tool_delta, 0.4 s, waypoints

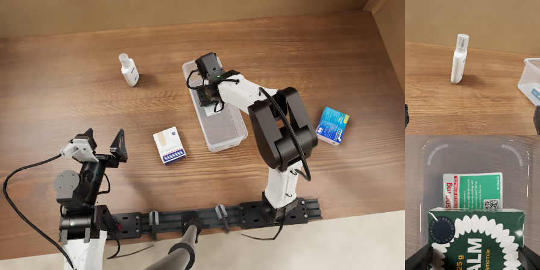R 14 810 447, -12 91 40, 96 0 30, 56. L -280 683 258, 13 11 99, 98 -19 -10, 95. Camera 858, -1 94 35, 100 1 0

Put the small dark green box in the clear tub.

R521499480501506501511
